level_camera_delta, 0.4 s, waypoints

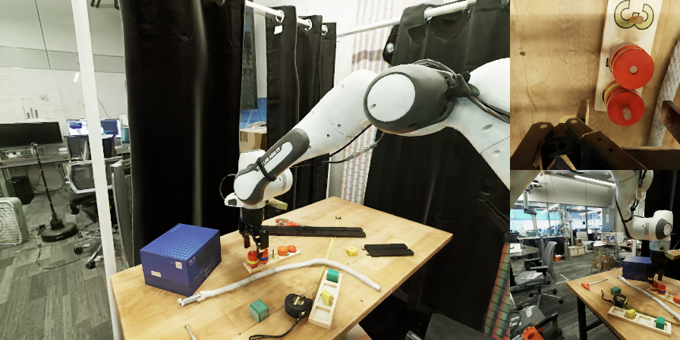R -17 472 751, 0 100 -1, 57 -1 -82, 67. Camera 532, -1 24 97, 100 2 0

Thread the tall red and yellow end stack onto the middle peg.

R499501499501499500495
